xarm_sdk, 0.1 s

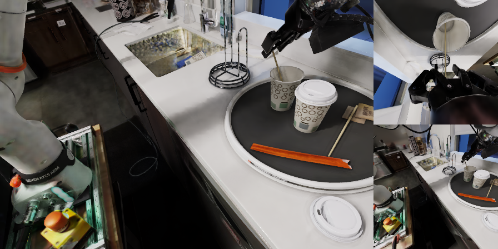R 692 -27 179, -5 57 -82, -100 -10 0, 49. Camera 278 -488 473, 18 71 -68, 91 -38 -16
arm.set_servo_cartesian([692.0, -27.4, 179.5, -179.9, 35.2, -84.4])
arm.set_gripper_position(490)

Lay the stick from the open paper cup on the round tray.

arm.set_servo_cartesian([692.2, -28.0, 178.2, -180.1, 35.0, -84.5])
arm.set_gripper_position(459)
